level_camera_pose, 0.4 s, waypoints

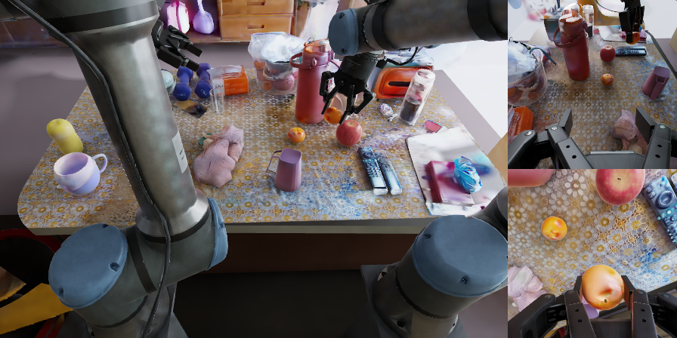R 201 495 650, -28 95 -17, 78 12 -61, 48. L -153 405 776, 82 57 1, 2 -1 -100, 76. Camera 657, -1 73 68, 100 1 0
R550624412472595483578512439048 L462601444582557501502499400076

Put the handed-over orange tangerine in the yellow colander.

R509614424443582497578553466007
